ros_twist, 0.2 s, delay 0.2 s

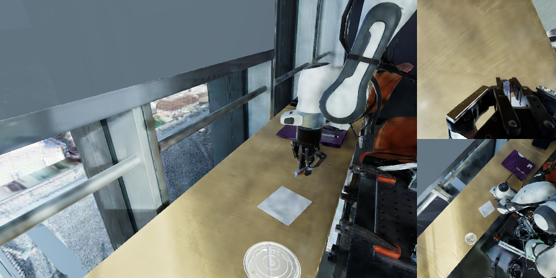R 501 -133 56, 0 1 -100, -84 54 1, 24. Camera 331 581 505, 57 -71 -41, -80 -60 -9

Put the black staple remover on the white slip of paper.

twist: {linear: {x: 0.039, y: 0.177, z: -0.050}, angular: {x: -0.01, y: 0.00, z: 0.53}}
gripper: {position: 0.000}
